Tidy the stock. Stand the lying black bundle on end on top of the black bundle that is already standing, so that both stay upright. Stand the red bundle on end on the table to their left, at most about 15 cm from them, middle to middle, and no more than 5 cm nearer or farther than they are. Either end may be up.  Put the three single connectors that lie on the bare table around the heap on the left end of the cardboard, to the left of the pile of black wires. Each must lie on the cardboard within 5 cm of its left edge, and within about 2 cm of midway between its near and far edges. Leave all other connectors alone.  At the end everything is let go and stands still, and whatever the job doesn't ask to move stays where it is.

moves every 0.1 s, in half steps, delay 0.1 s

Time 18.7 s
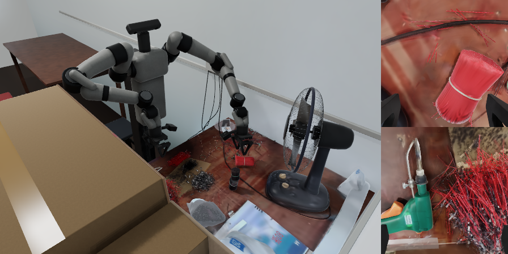C534 R460692484500600496566497425089e384605490 L563708504505597478474523594070e538624595

L506498513518524475506
L505500515520524475506
L505502515520524475500
L504506512518524475500
L504512508514518480500
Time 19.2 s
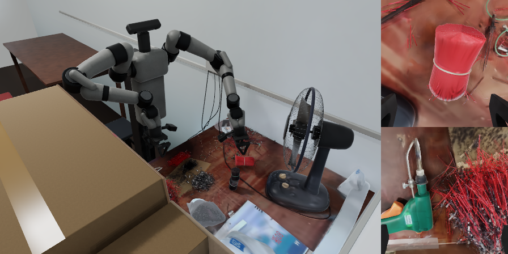C534 R460692484500600496566497425089e384605490 L564710508524597491498510600075e537622592

L501514503510512489500
L501512498507508492500
L500510500505506493500
L497512501505506493500
L501510503504504495500
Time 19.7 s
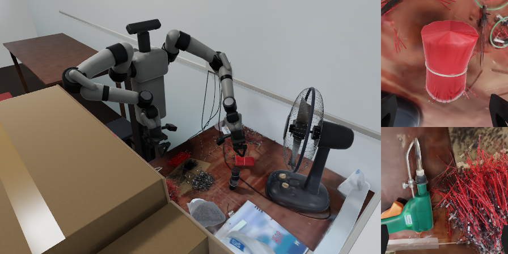C534 R460692484500600496566497425089e384605490 L564713508531595495506504600075e536622590

L500512504506504496500
L501510503506504496500
L497508501504504495500
L497504501
L497502501
